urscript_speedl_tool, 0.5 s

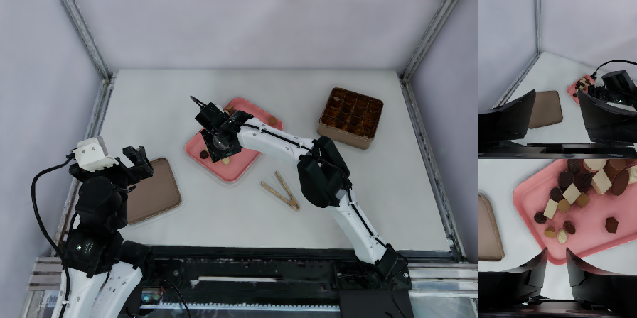R -65 881 537, -22 88 43, 89 1 45, 35. L -283 649 396, -20 7 98, 95 -21 21, 90. Camera 946, -1 86 51, 100 1 0

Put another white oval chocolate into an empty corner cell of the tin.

speedl(in_tool([-0.017, 0.026, 0.019, -0.12, 0.03, -0.02]), a=5) # right
rq_move(154) # right
speedl(in_tool([0.000, 0.000, 0.000, 0.00, 0.00, 0.00]), a=5) # left
rq_move(0) # left
